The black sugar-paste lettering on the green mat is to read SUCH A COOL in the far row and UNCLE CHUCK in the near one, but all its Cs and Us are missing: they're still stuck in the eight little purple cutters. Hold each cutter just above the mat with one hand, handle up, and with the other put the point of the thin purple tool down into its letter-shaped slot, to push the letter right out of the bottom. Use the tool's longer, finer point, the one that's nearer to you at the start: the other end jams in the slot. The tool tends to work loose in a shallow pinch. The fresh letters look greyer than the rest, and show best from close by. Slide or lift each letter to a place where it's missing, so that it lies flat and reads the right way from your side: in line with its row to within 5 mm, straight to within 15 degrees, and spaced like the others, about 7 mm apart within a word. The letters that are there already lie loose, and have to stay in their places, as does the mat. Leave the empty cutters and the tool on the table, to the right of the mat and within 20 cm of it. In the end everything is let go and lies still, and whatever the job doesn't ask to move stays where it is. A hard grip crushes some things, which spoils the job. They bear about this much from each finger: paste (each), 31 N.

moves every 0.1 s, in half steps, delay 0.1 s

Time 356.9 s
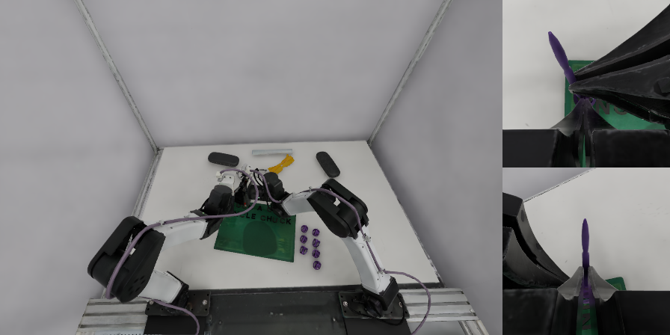C549 R473682374403512523525526593006 L474688368514559579598500483001

R499460512510500507495 L497510490494502504500
R498492500
R496522492 L502496504
R499532490496498496495 L504494506
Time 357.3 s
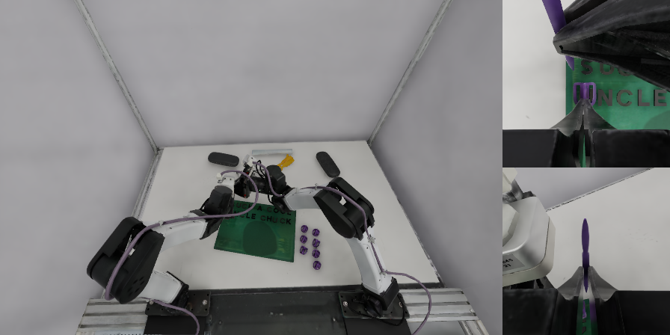C549 R474672377403505525526522594006 L473690366513563576598501482001

R499530490496498496495 L504494506
R498530492496498496495 L502494506
R500530492496498496495 L502494506
R500530494496500496495 L502494506
R502528494496500496495 L502494506
R502524494 L502494506
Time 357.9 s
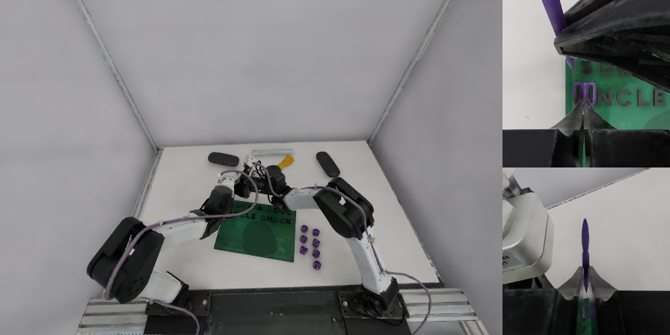C549 R474673377403506525526522594006 L473690366514563576598501482001

R500516494 L502496504
R500506496
hold
hold
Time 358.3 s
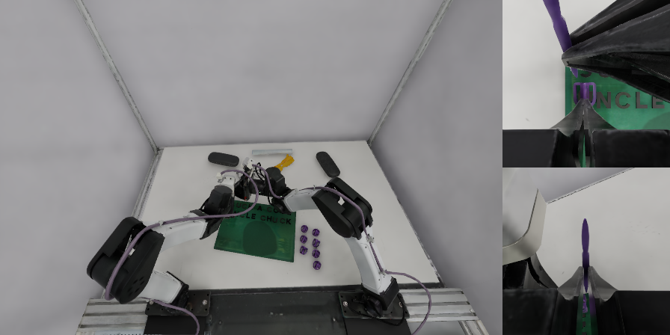C549 R474675376403508525526523594006 L473689366514562577598501481001

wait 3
R501488516500498502495
R504478530502496502495
R534476532 L496486498498496500500
R561474527500500502495 L492472498498494502500
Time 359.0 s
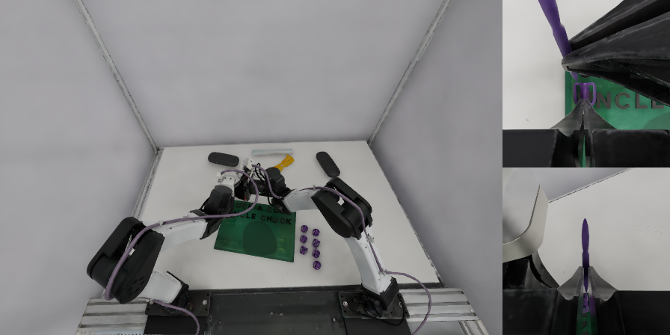C549 R474675376403508523525523594006 L473689366514562577598501481001

R561478523 L490472495498494502500
R574474508 L505478482
R574454498504500504495 L518496465494498502500
R585442492506500506495 L528508455492498504500
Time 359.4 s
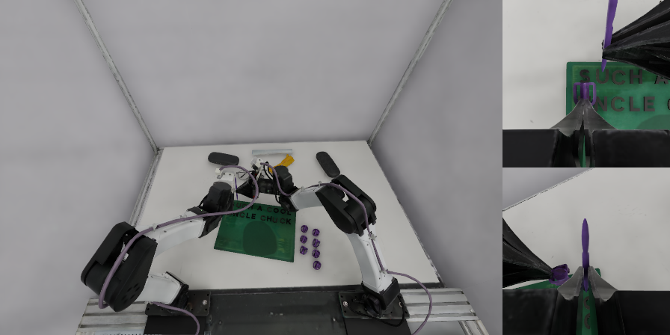C549 R483680379404512525527526593006 L474684367514560579598500482001

R592436499508502506495 L547508444492502504500
R596438501508502506495 L555506441494502502500
R592448497506502506495 L557506439494502502500
R593454493506500504495 L557504441496502502500
